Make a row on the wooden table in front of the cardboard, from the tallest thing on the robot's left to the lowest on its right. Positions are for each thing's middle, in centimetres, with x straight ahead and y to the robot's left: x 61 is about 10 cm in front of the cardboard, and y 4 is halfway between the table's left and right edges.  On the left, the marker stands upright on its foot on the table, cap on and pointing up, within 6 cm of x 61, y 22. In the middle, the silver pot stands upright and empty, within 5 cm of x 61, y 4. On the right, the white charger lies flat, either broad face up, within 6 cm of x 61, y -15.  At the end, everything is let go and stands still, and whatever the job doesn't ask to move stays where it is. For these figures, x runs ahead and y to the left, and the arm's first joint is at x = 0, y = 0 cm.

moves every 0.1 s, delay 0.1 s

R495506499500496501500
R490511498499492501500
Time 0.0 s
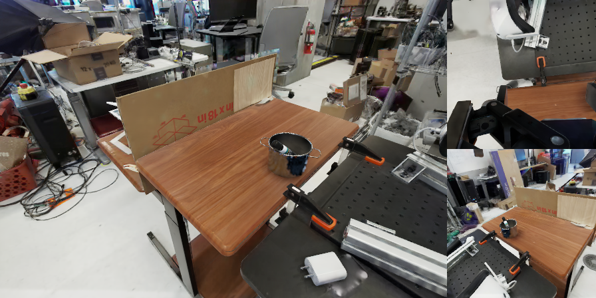C535 R587490359527596494422519441087e633414263

R480522497498484503500
R472530497498479504500
R476526498499483504500
R474528496498481505500
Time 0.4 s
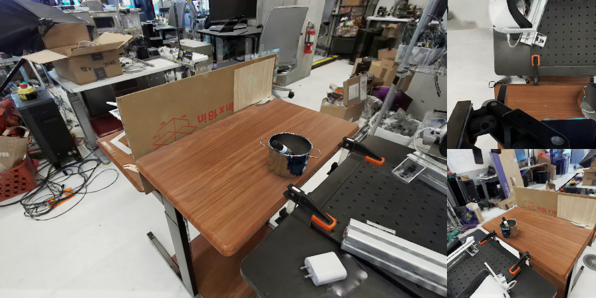C535 R582497358527596497432517429087e634414264

R472530496498479506500
R477523497498483505500
R474527496498481505500
R471529496497479506500
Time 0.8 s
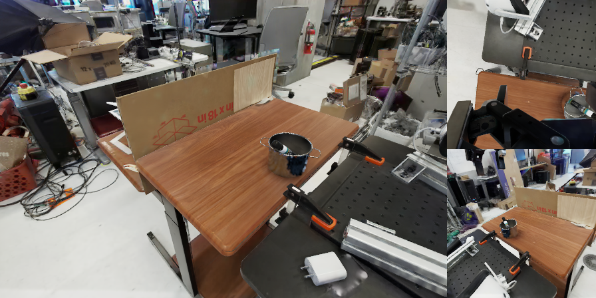C535 R575504357525597500445514418087e634413267

R476524498497483506500
R474527497497481506500
R471529497497479506500
R476524497497483505500
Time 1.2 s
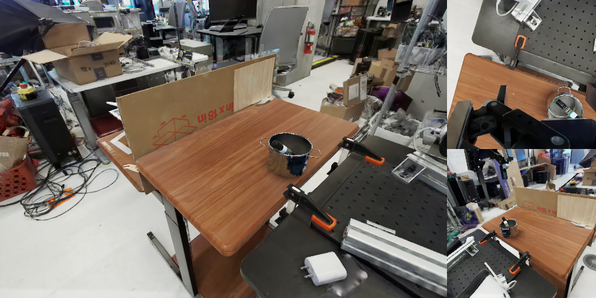C535 R568512356521598502462510408087e633412270

R473527496497482505500
R470530496497479506500
R476524498497483506500
R474527496497482506500
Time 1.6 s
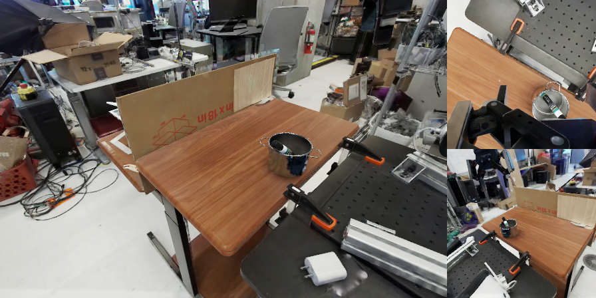C535 R561519354518598504480507402087e631411275

R471529496496480506500
R476523497497483505500
R473527497497481505500
R470530497496479506500
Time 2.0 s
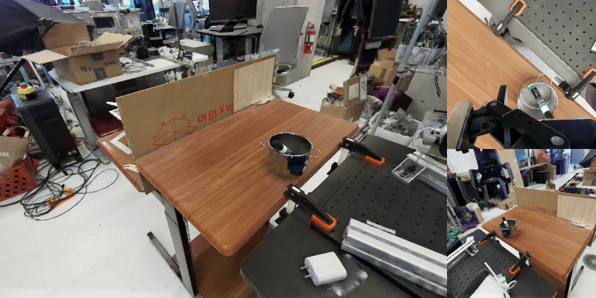C535 R555527353515599504497505400087e627410280

R475524498497483505500
R473527497497482505500
R470529497497480506500
R475523498497484505500
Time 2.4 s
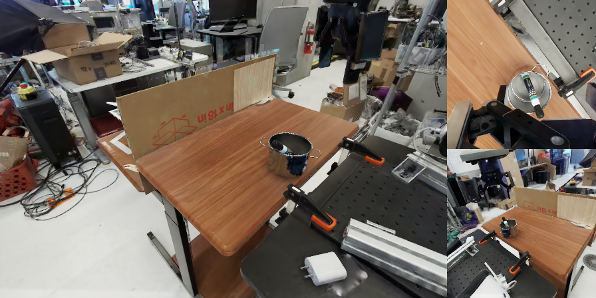C535 R547534352510599504516502401087e622409285

R474527497497482505500
R472528498497481505500
R475523499497483505500
R476523499497484505500
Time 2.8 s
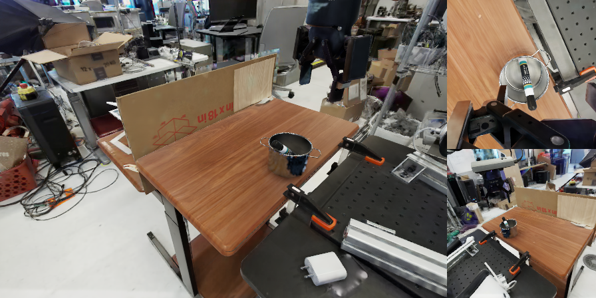C535 R541542350507600503533500406087e616409290

R477520500497485505500
R477517502498487505500
R479514503498488504500
R481512503499490503500
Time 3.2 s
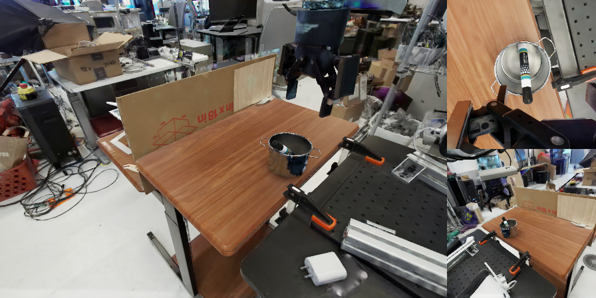C535 R536548348504600501546499411087e610409293

R483509504499492503500
R485508504499493503500
R486507504499494503500
R486507504499494503500
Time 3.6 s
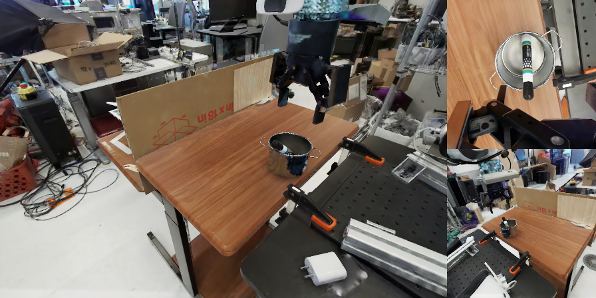C535 R534551348503600500552499415087e606410296

R486507504500494504500
R487505504500496503500
R490502504500497503500
R492500504
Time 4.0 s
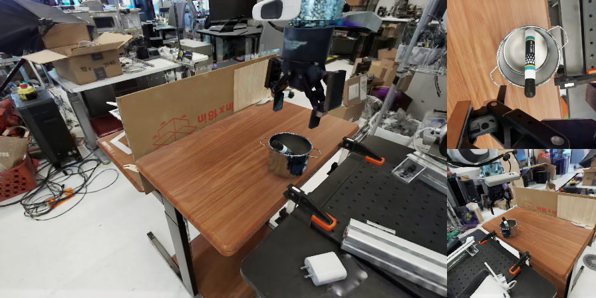C535 R532553348502600500556499417087e604410297

R492499505
R493498505
R493499505
R494499504
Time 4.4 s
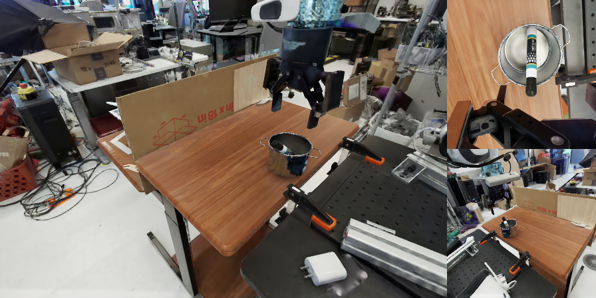C535 R531552348501600500557499418087e604411297

R496500502
R498500501
hold
hold
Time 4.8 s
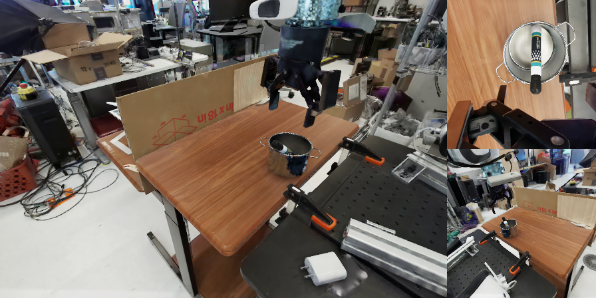C535 R530552349500600500557500418087e603411297

hold
hold
R501502500500501500484
R502505501500502500484
R503510502500504500470
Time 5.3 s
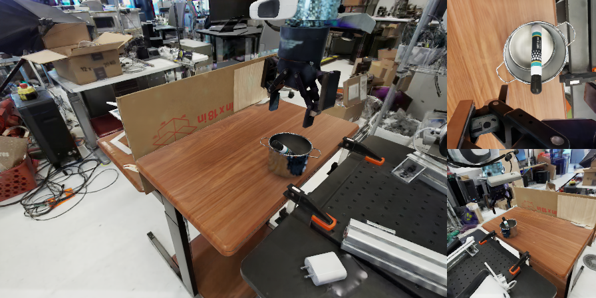C535 R530553349500600500557500418074e603411298

R504515502500506500481
R505518502500507500468
R506519502500508499476
R506521502500508499481
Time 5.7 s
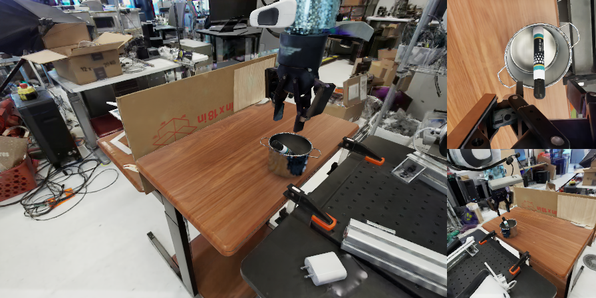C535 R530557350500600500554500416042e600412300

R506522501500507499492
R505526501500506500495
R504529500500505500500
R504524499500504500500
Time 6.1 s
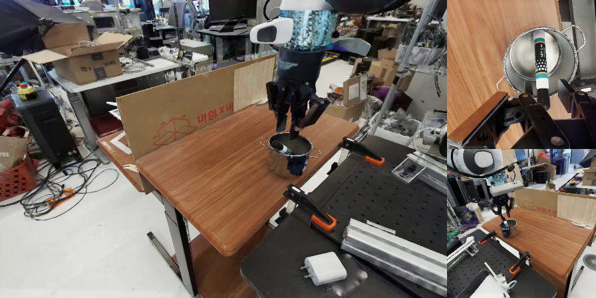C535 R531563351500600500550500413034e595413302

R504523499
R503519498
R502517498
R501515498
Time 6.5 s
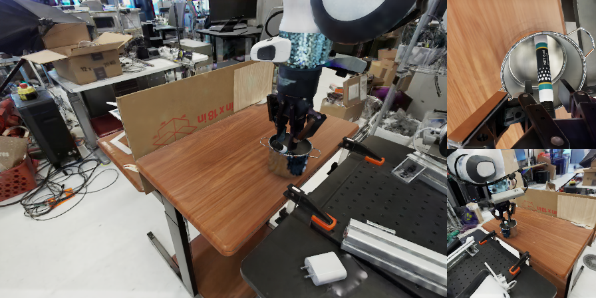C535 R532569351500600500548500412034e590416305

R501511498
R500510498
R499509498
R499509498
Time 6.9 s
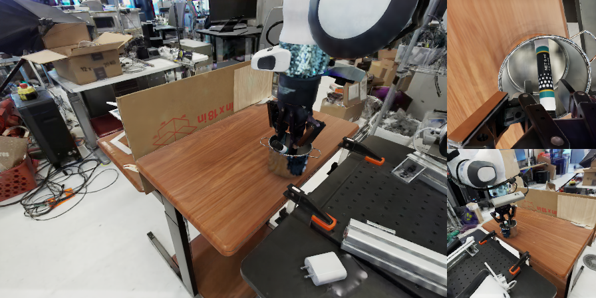C535 R532573351500600500547500412034e587417307

R499508498
R499506498
R499504499
R499503499
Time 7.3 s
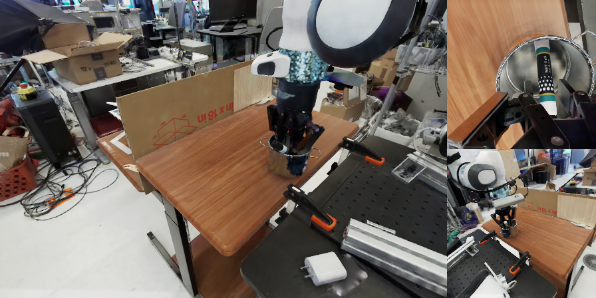C535 R532575351500600500547500412034e586418308

R499502499
R499501499
R499501499
R499500499500500500466
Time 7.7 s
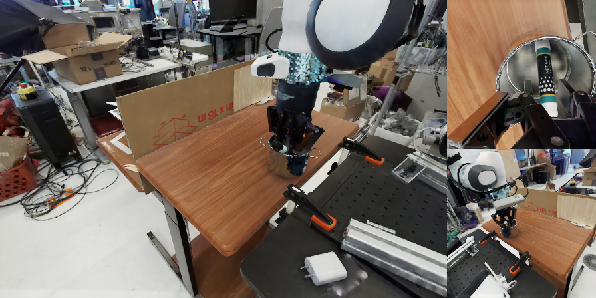C535 R532575351500600500547500412034e585418308

R499500499500500500466
R500500499500500500469
R500500500500500500479
R500500500500500500484
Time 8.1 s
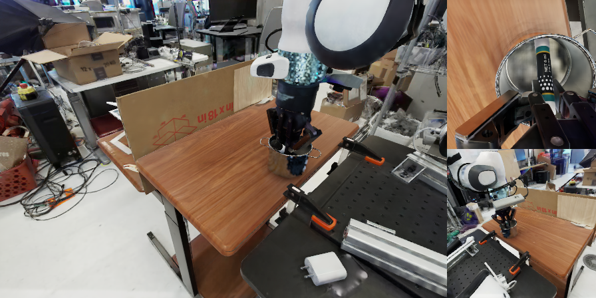C535 R532575351500600500547500412016e585418308

R501500500500500500484
R501500500500499500484
hold
hold
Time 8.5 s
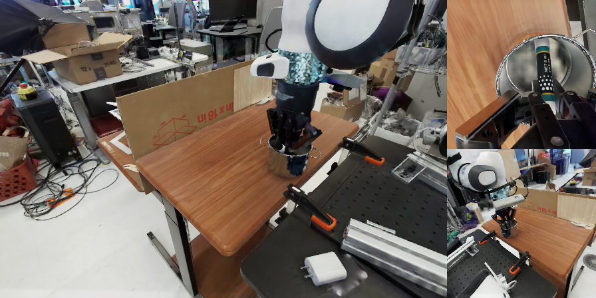C535 R532575351500600500548500412016e586418308

hold
hold
hold
hold
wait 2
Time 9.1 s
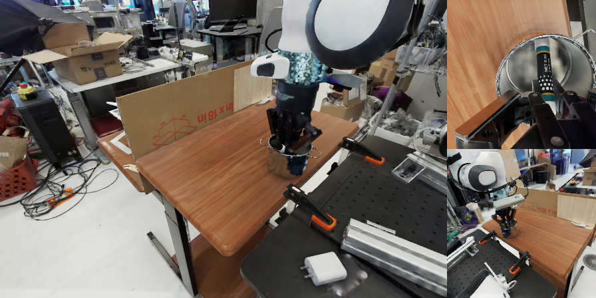C535 R532575351500600500548500412016e586418308

R499495499
R498491498
R496476497
R493461495
R491444494
R490433493498502501490
R482434495496503506490
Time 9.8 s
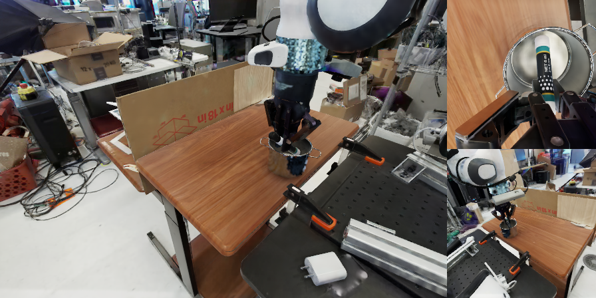C535 R529566352499600500550501413016e591415305

R475441496493503511490
R467455498489503516490
R460467499486502519490
R468480498489501514490
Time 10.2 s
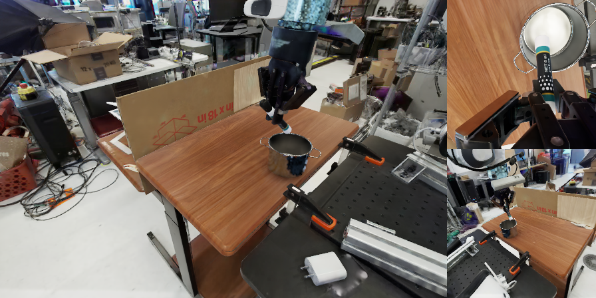C535 R521551353484599495547503412016e599412300

R465489502488500515490
R460497504487500517490
R466500503489500514490
R461505507489500515490
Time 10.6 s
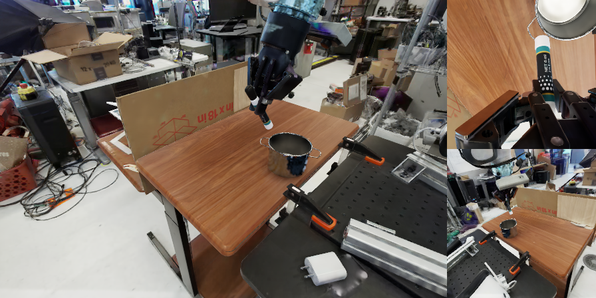C535 R512549355468594487545503411016e597413302

R455508507488500517490
R460506504489500515490
R455507506488500517490
R450507507487500519490
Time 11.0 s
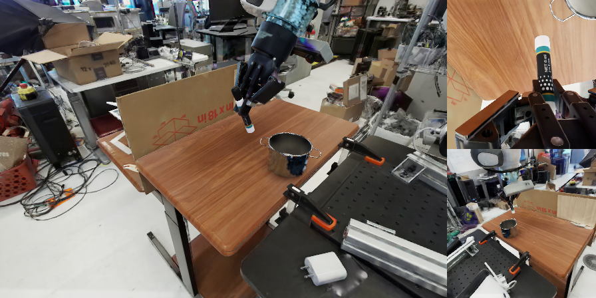C535 R504552358456588481544502410016e590416307

R455504505489499517490
R452506508489499518490
R448507508488499520490
R455503505490500517490
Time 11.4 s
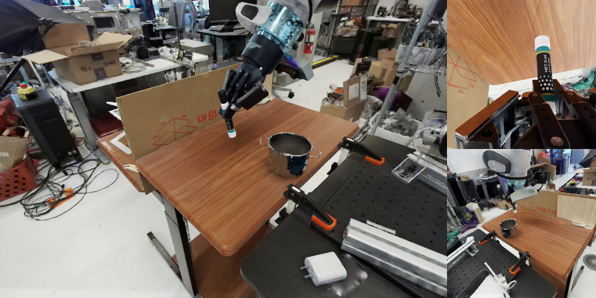C535 R494555361443578473543501410016e584421315

R453508507492500515490
R451511507493500512490
R456507503494499510490
R458510503496499508490
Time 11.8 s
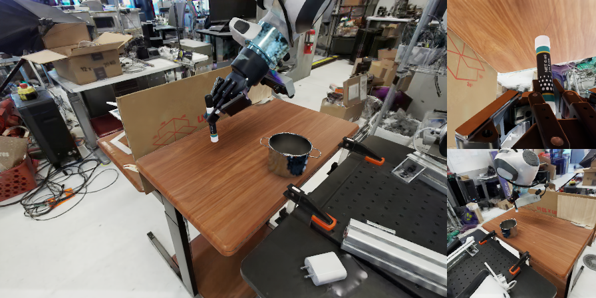C535 R485560364435570470542500409016e578427321

R462511502497499506490
R466509502497499505490
R471510501497499505490
R476509500498499505490
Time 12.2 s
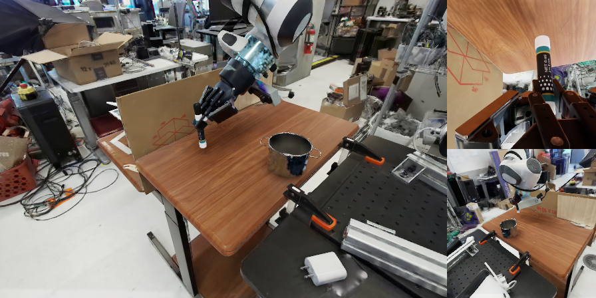C535 R479565365435569469543500410016e573433325

R480508498498500504490
R483506497498500504490
R484504497498500504490
R485502497499500504490
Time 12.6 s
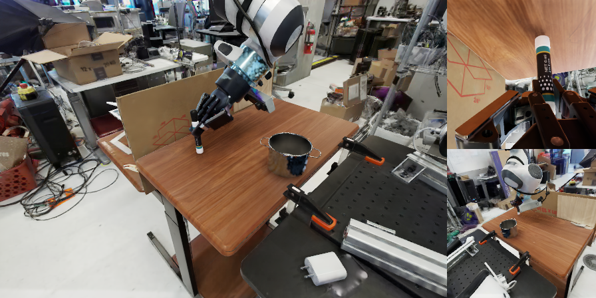C535 R478569366435569468543499410016e571436327

R486501497499500504490
R486501497499500504490
R487500497499500504490
R488501496499500503490
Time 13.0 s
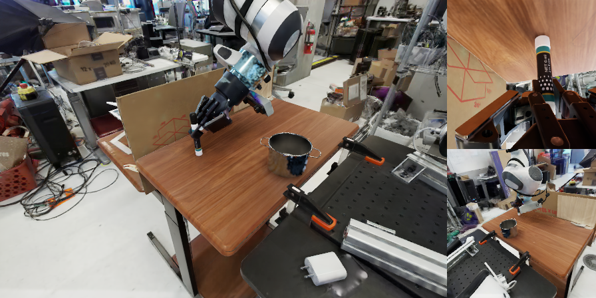C535 R477570366434568469543500410016e570437328

R488501496499500503490
R489501496499500503490
R489501496499499503490
R489501496499499503490
R489501496498499503490
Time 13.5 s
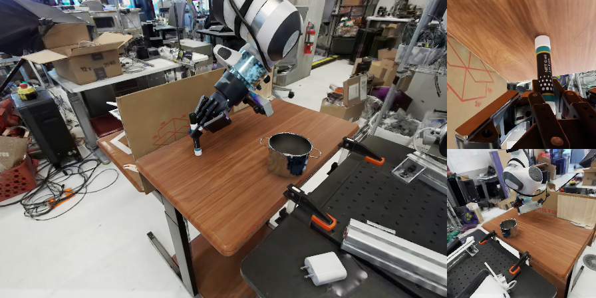C535 R476570366433568469543500410016e570438328

R491501496
R494501496
R497501497
R499501497
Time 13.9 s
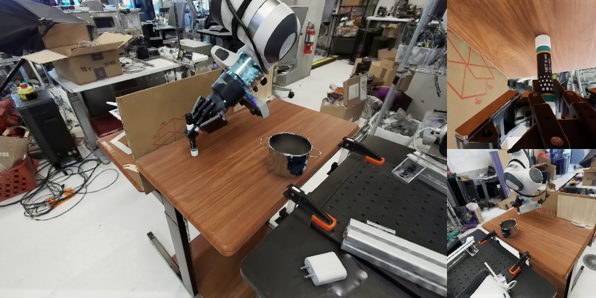C535 R474570366432566468543500410016e569439329

R500501497
R501501497
R501501498
R501500498500500499530
R501498498500500499530
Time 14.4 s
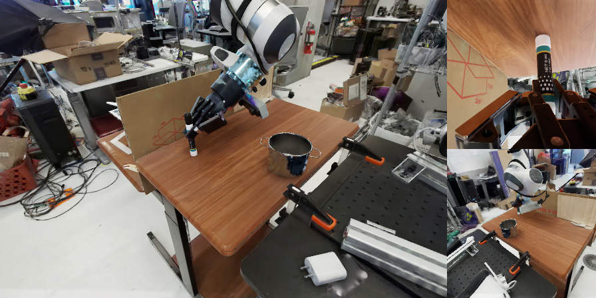C535 R474570366432565467543500410016e569439329

R501498498500500499530
R500495499500500500520
R503488502501500500511
R507483505
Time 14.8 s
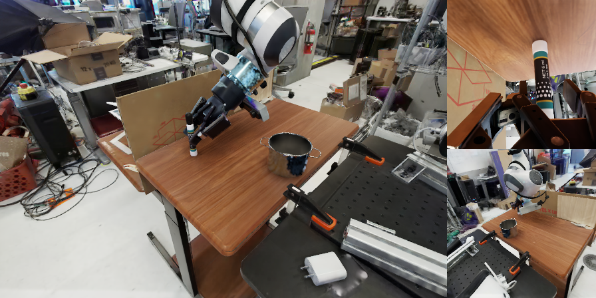C535 R474572365432566467543499410046e569440329

R516474511
R526465516
R535457516501501499500
R542454511500502497500
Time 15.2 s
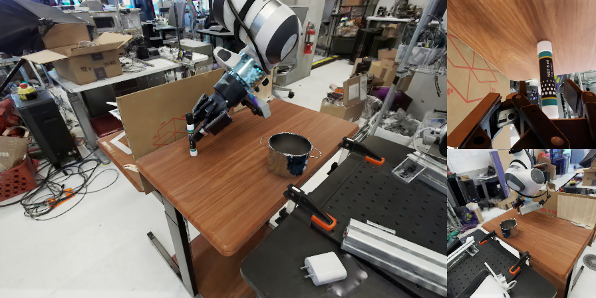C535 R477569369432566469542500409046e571437329

R545456497500506491500
R546460485499510486500
R546466475500513481500
R547471471501516478500
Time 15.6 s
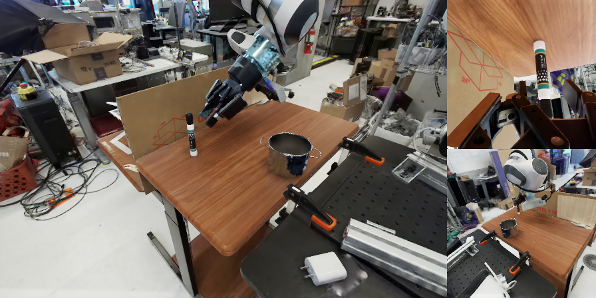C535 R487562370435571473535496406046e577430324

R548477469502517477500
R549481469503518478500
R551483471503518478500
R551485473503518479500
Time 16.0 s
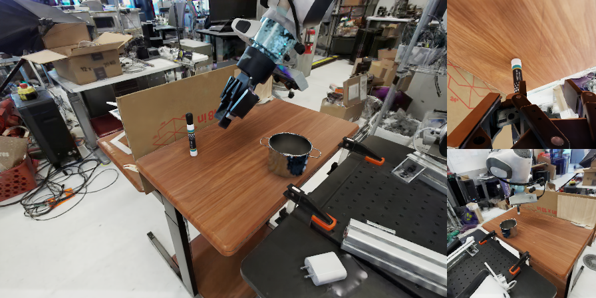C535 R497561362449584482519491402046e582422314

R551485475503519479500
R550485476503519480500
R549485476504520480500
R547484476504520481500
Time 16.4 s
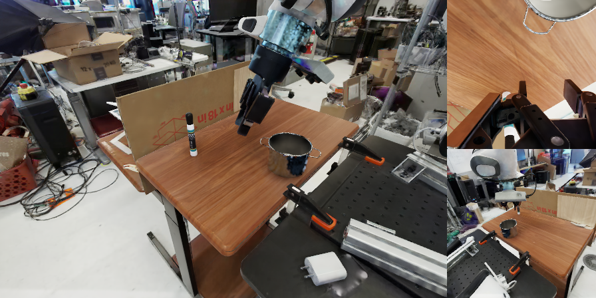C535 R509561355467594490501490401046e586417307

R546484475504520482500
R542484477504519484500
R534484482504515489500
R529485484503513491500
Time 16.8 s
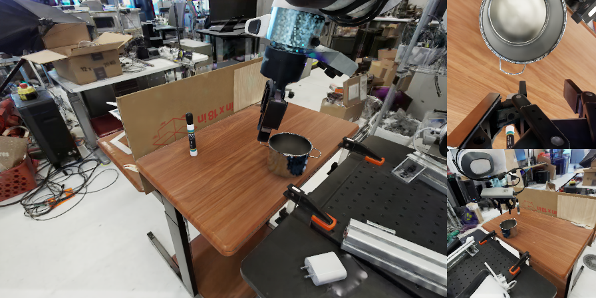C535 R520561349485599496484494401046e592414302

R526486485502512493500
R524487486501511493500
R521487487501510494500
R518487489501508495500
